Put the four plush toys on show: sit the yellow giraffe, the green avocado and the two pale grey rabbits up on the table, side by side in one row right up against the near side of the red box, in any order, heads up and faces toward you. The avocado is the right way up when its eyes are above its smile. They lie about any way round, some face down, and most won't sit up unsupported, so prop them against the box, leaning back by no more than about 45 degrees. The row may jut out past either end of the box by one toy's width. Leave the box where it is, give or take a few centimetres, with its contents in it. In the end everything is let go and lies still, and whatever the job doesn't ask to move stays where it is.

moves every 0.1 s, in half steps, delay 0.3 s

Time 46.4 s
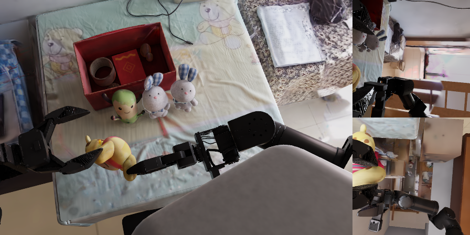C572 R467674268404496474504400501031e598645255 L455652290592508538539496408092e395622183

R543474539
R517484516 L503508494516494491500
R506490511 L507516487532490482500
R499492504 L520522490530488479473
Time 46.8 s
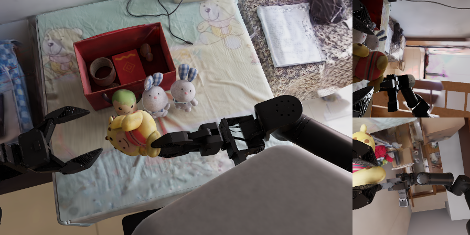C572 R481665280403486483510403523031e605640255 L455652290592508538539496408092e396624182

R499494504 L530516502528488481473
R499494504 L531504508519494487478
R497494504 L530500514507498493491
R498496502 L516492511
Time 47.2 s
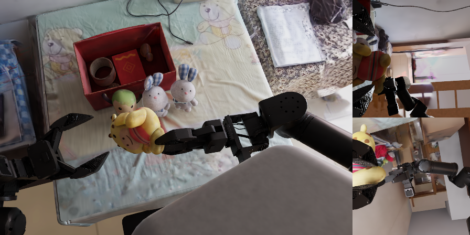C572 R483664281402486483510403523031e607639256 L457654288589491544545510411081e405634180

R500496502 L507494505
L502496502
L502496502
L502496502
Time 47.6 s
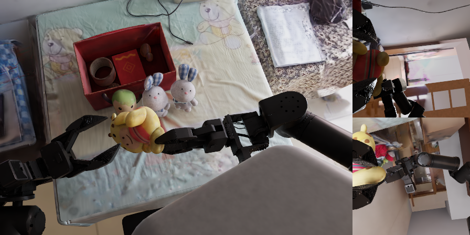C572 R483663281403486483510403523031e607639256 L461655290588485545546513412066e411640181

L502496502
hold
hold
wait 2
L516496511498498500500
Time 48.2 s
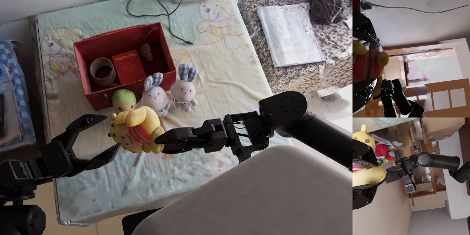C572 R483663281403486483510403523031e607639256 L462654290588484545547514413066e411640182

L534492523496498499500
L548488525494500497500
L551488530494500497500
L543490522
L530492516498500498500
L513498509498500500460
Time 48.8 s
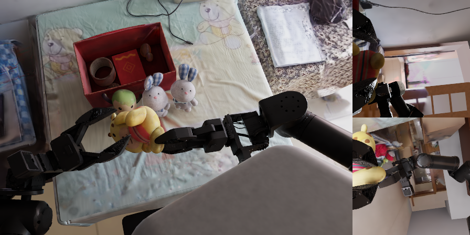C572 R483663281403486483510403523031e607639256 L468653295587485547548510413066e412641183

L506500503498500500460
L500500500500500500460
L498500500500500500461
L498500500500500500466
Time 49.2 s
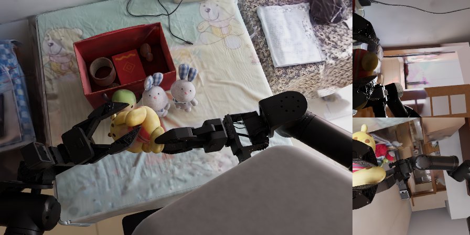C572 R483663281403485483510403523031e607639256 L474652298587485547548508413048e413642185

L498502500500500500467
L498502500500500500467
hold
hold
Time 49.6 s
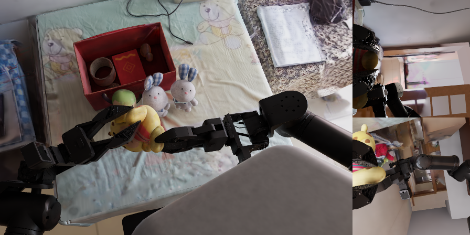C572 R483663282403485483510403523031e606639256 L474652298587485547548508413033e413642185

hold
hold
hold
R500500500500500500532
R500500500500500500532
R500500500500500500528
R500502502500500500512
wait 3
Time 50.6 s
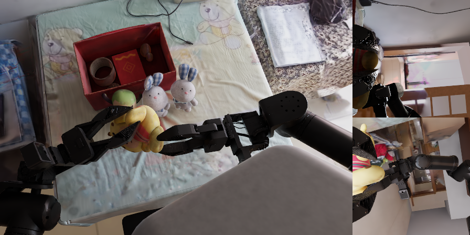C572 R483663281403485483511403523060e606639256 L473652298587485547548508413033e413642185

hold
R522504504
R543506508
R575516523500504498500
R592518532503508496500
R608524555503518493500
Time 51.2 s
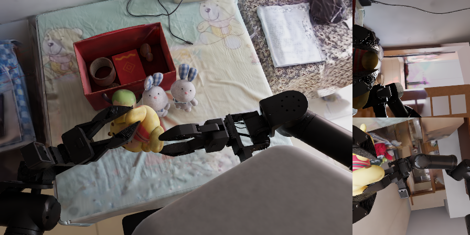C572 R485663281403485482511403523061e608638256 L473652298587485547548508413033e413642185

R614522573502526492500
R618528586502532490500 L507500487504504519490
R615528589504536491500 L511502476509506536490
R620526596504538489500e541470469 L509506465514510556490
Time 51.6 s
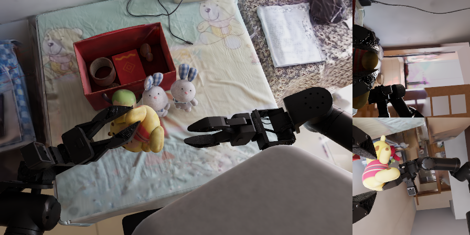C572 R504666290401487490511403521061e617632254 L473652298587485547548508413033e412641185

R626528597502540488500e534474472 L510516459517514568490
R631526604504542489500 L505522462520518575490
R629528600504540489500 L502532466520518575490e452434497
R613524589502536490500 L495540473519516573490e463446501
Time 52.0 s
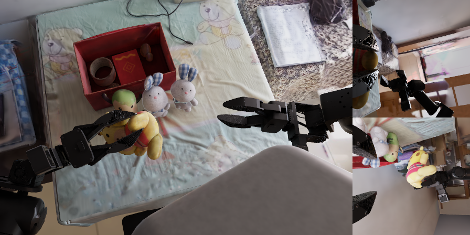C572 R527671308401493516509402516061e626625249 L476654293590509542538529412033e404634183

R598520576502530492500 L492542478517514568490
R571514554501522494500 L483550484519516571490
R551508540503516494500 L478556488521518573490
R525502519502506498500 L467566494520516575490
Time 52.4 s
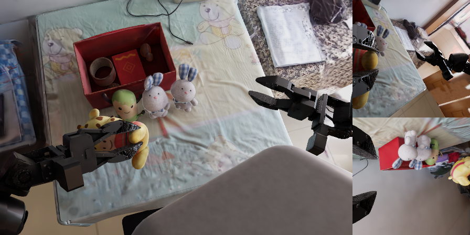C572 R551676328409499541506401512061e629621247 L475662287578551536505553415033e395621183

R511500506 L462570497519516573490
R502498502 L457570502517516568490
L455568510516516566490
L441574519515514568490e531554520
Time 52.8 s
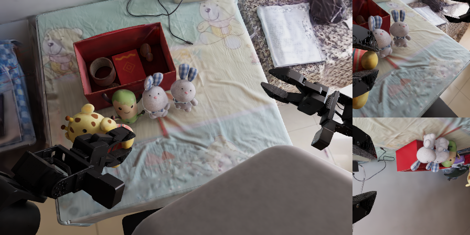C572 R559678334413501549505401510061e630621247 L467676286544580540464557426033e392618187

L432580528517514570490
L425586532515514568490
L426588537513512561490
L443582532508508544490
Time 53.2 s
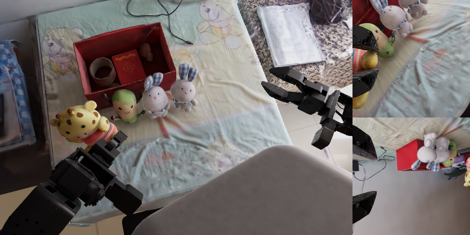C572 R560678335413501549505401510061e630621247 L456687290510587548435542437032e395624191

L463574523503504527490
L481554517502502513490
L490538508
L497518504
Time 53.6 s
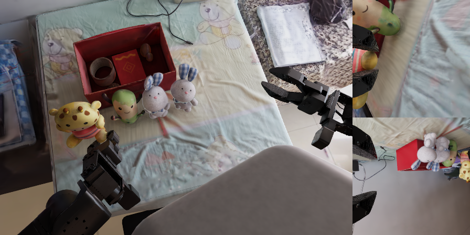C572 R559678335413501549505401510061e630621247 L441705298476578558416514447032e402633195

L498506502
hold
hold
hold
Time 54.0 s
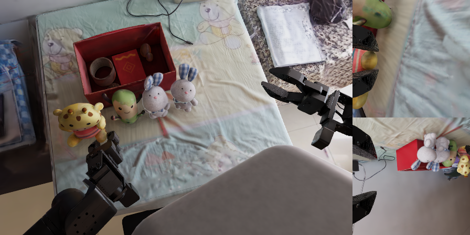C572 R560678334413501549505401510061e630621247 L439711299474577559415511448032e404636197

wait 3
L496508509
L494514521500498498490
L491518527
L490518529498498498490
L492512521
L495506513
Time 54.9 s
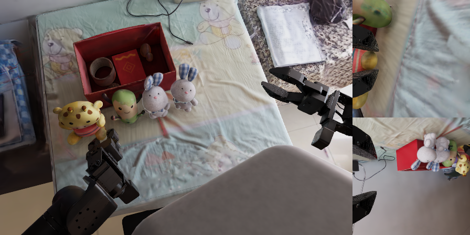C572 R560678334413501549505401510061e630621247 L438713302474577559416512447032e405637197

L499504506
hold
L500500500500500500518
L500500498500500500518
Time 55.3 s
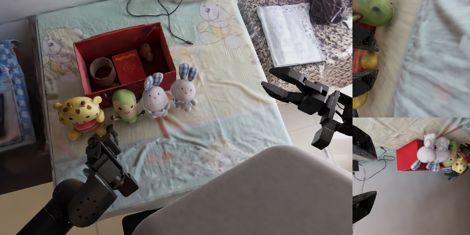C572 R560678334413501549505401510061e630621247 L437715306474577558416512447032e407638200

L500502498500500500516
L500502498500500500507
hold
hold
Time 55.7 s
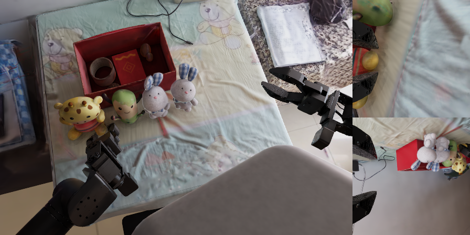C572 R559678334413501549505401510061e630621247 L437715306474577558416512447045e407638200

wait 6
L507482487
L511464474
L506442456500498500500
L501428443
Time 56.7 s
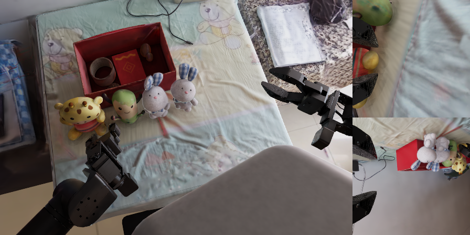C572 R559678334413501549505401510061e630621247 L437715306474577558416512447049e406638200

L474418436500490500500
L443414434500482500500
L412418449500478500500
L395426462500476502500
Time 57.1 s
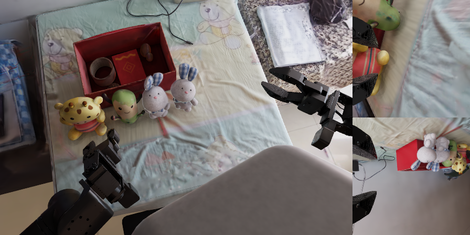C572 R559678334413501549505401510061e630621247 L439705298474577558417513446049e402634196

L374434486501472504500
L367442505500470502500
L375454527501474504500
L386464541503478505500
